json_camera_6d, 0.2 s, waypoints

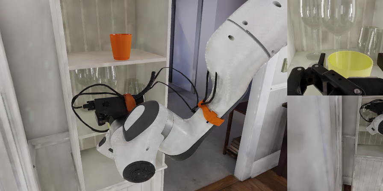R -100 37 727, -27 -36 89, 96 -11 25, 89. Camera 631, 0 -94 -35
{"arm": {"position": [-0.100, 0.037, 0.727], "rotation": [-0.004, -0.925, -0.379, 0.962, -0.107, 0.250], "gripper": 0.089}}

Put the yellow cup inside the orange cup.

{"arm": {"position": [-0.106, 0.038, 0.737], "rotation": [-0.004, -0.934, -0.357, 0.958, -0.106, 0.267], "gripper": 0.089}}
